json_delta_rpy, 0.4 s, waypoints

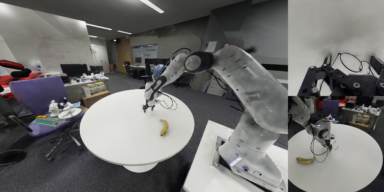R 667 -44 1, 1 1 -100, 32 95 1, 88. Camera 168 542 571, 63 -64 -44, -72 -70 0

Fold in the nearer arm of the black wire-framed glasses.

{"arm": {"position": {"x": 0.4, "y": -3.1, "z": 1.9}, "rotation": {"roll": -0.2, "pitch": 0.6, "yaw": 1.9}}}
